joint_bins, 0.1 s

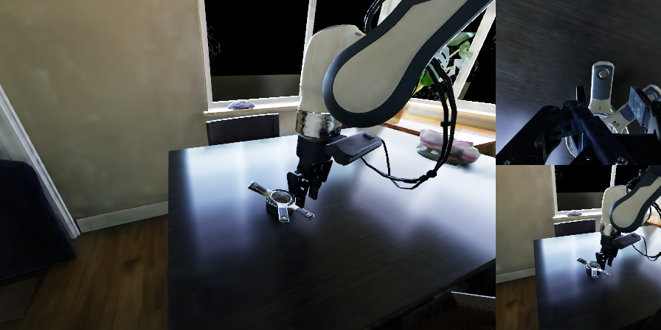R joints 4 29 10 -119 -9 148 10, 564 149 89, -1 0 -100, -19 98 0, 47. Camera 284 461 382, 79 -42 -45, -47 -88 0

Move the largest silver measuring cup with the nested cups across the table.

129 129 127 128 128 130 129 136
